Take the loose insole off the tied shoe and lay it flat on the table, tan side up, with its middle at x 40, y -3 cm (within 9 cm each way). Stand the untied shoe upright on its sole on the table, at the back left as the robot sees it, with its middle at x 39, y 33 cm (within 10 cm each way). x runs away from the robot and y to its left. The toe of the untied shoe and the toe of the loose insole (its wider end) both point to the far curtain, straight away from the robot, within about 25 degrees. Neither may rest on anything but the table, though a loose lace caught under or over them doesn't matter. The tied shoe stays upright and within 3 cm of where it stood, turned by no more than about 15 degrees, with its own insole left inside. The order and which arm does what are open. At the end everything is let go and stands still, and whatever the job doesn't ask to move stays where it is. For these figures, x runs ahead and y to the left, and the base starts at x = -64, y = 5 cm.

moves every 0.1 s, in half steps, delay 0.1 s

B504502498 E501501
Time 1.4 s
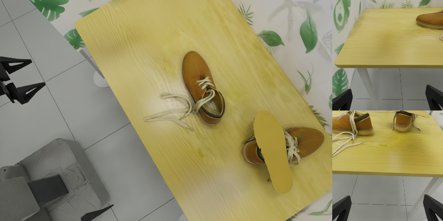C579 R470654204578539549554498416089e335640121 L401652310577537552556501417089e274641216 E500542

R502496501 B509503498
R503494502 B514505498
R502496501 B517507499
B518507498
B519508498
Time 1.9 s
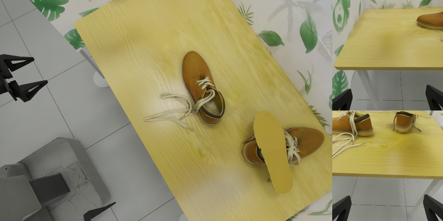C579 R473654206578539549554498416089e337640124 L404652313577537552556501417089e276641219 E500542

B519507498
B519507498
B519507498
B518508498
B518508498
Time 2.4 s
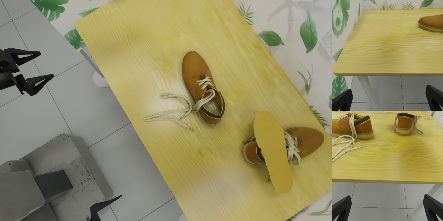C579 R476654210578539549554498416089e340640129 L408652317577537552556501417089e280641223 E500542

B518508498
B518507498
B519507498
B519507498
B519508497
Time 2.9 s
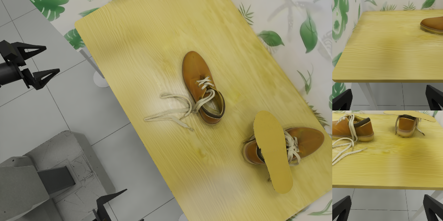C579 R480654215578539549554498416089e343640134 L412652322577537552555501417089e284641229 E500542

B518508497
B518508498
B518507498
B518507498
B519507498
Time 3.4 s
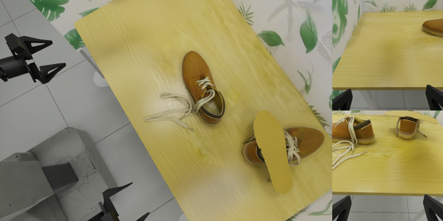C579 R484654219579539548553498415089e347640139 L417652327578537551555501416089e288641235 E500542

B519508498
B519508498
B519508498
B518507498
B518507498
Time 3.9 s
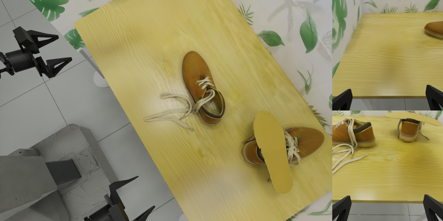C579 R487654223579539548553498415089e350640144 L421652331578537551554501416089e291641239 E500542

B518507498
B518507498
B518508497
B519508497
B519508498
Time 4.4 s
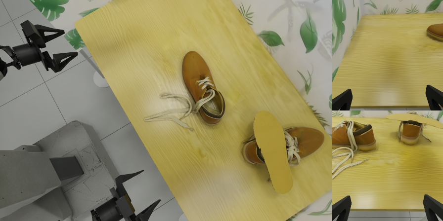C579 R491654227579539547552498415089e353640149 L425652336578537550554501416089e295641245 E500542

B519508498
B519507498
B518507498
B518507498
B518507498
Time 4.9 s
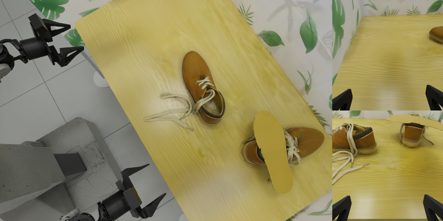C579 R495654232579539547552498414089e357640154 L430652341578537550553501415089e299641250 E500542

B518507498
B518508498
B519508498
B519508498
B519508498
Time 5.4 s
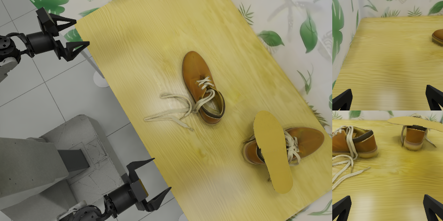C579 R499654236579539546551498414089e360640159 L434652345579537549553501415089e303641255 E500542

B519507498
B518507497
B518507498
B518507498
B518508498
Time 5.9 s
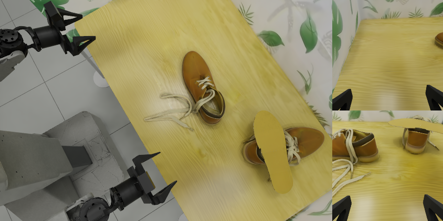C579 R503654240580539546551498414089e364640164 L438652350579537549553501415089e307641260 E500542

B518508498
B519508498
B519507498
B519507497
B514506498
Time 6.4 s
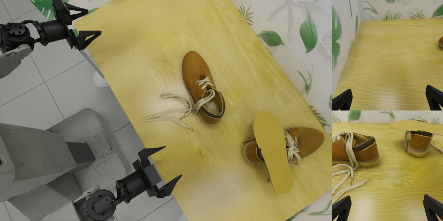C579 R506654244580539546550498414089e367640168 L443652354579537549552501415089e311641265 E500542

B509504499
B504503499
hold
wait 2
R505496508495494504500
R512494514493488508500
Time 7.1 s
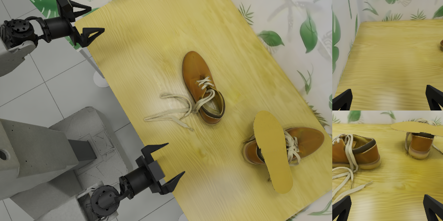C579 R508655246579541546551498414089e372641170 L445652356579537548552501415089e313641268 E500542

R523482528487478511500
R533470538483470513500
R542462543478464517500
R546458548475460518500
R548464548473458519500e787436354
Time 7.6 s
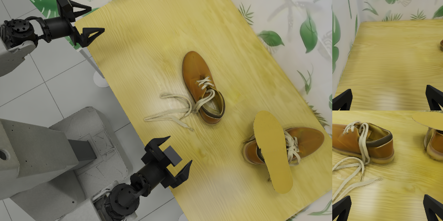C579 R512651255558559556571496430089e393643162 L445652356579537548552501415089e313641268 E500542

R537474531481472512500e733430364
R539480532472464520500e811358329
R544484543462452529500e878296334
R560476552453442535500e937234357
R580470557452428530500e944212392
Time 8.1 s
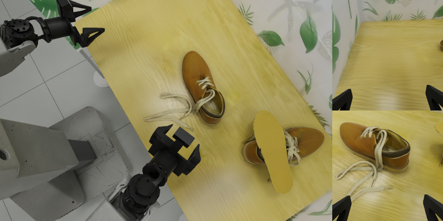C579 R514648264547563561580498440089e419639152 L445652356579537548552501415089e313641268 E500542

R598474551447418527500e936196425
R616484544446406521500e919186454
R631492541445396518500e901184483
R650496538448386513500e885188515
R670498536447378510500e871192546
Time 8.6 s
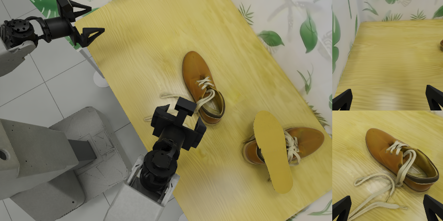C579 R513645281527567569593499464089e448629150 L445652356579537548552501415089e313641268 E500542

R684500528448374506500e850202564
R695500521450370503500e831212585
R699498507449376500500e806224589
R701498492450382498500e783236592
R697494473451392496500e757248581
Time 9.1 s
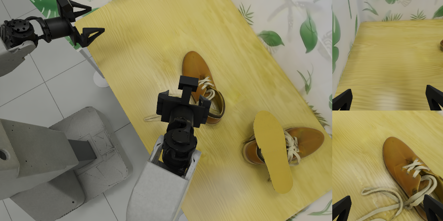C579 R514646292510568573599500486089e465622154 L445652356579537548552501415089e313641268 E500542

R691492458452404495500e730262572
R684490445452414495500e704278561
R679486434455424494500e681294552
R669482428457434493500e658312543
R657480424462444494500e636330534
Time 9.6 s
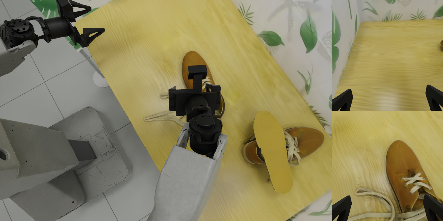C579 R519648298494572569600500508089e480611160 L445652356579537548552501415089e313641268 E500542

R645478425465454493500e614350528
R629476428469462493500e593372520
R613474435475472495500e572392515
R596474445480480495500e555414509
R575476456487488495500e539438505
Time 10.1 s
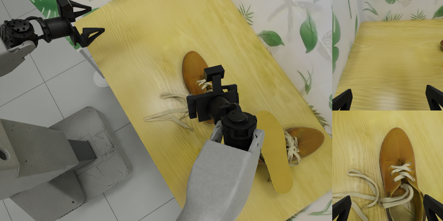C579 R530648293483579559596501526089e491598163 L445652356579537548552501415089e313641268 E500542

R552476475494494494500e522462502
R527482490
R505496499
R497508498
R496506500
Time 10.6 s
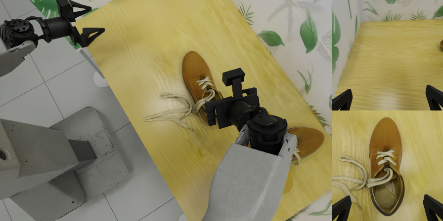C579 R540644288483582555596500529089e496591164 L445652356579537548552501415089e313641268 E500542

hold
hold
hold
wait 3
R495512516
R490526532
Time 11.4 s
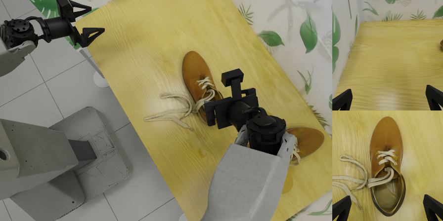C579 R539645288483582555596499530089e496592166 L445652356579537548552501415089e313641268 E500542

R483546553
R475560566499496502500
R478558552
R486550536
R496546519
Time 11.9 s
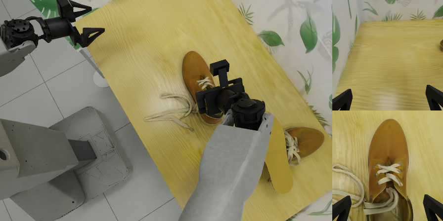C579 R534657300481582554595500533089e495598174 L445652356579537548552501414089e313641268 E500542

R504550505
R503552502
R501554503
R495548509
R495540509e485526517
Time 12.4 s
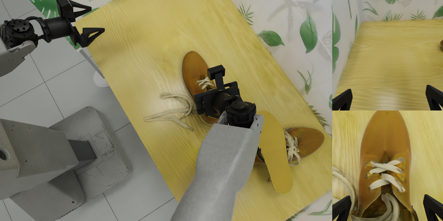C579 R536668300483582554595500531089e494601177 L445652356579537548552501415089e313641268 E500542

R499522506e489518510
R497510501
R501500503
R503496502
R503496502
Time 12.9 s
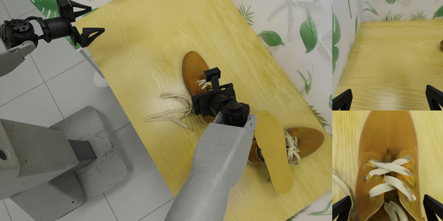C579 R535673300482583554595500531089e492605179 L445652356579537548552501415089e313641268 E500542

R503496502
R502498501
R502498501500500500460
R499498502500500500460
R499498502500500500460
R499500502500500500460
R499498502500500500460
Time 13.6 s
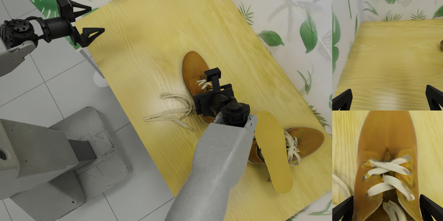C579 R535673300482583554595500531079e492605179 L445652356579537548552501415089e313641268 E500542

hold
R496486507500504500490
R494474510500508500490
R491458515502514501490
R490444520504516500490
R493448516503512499490
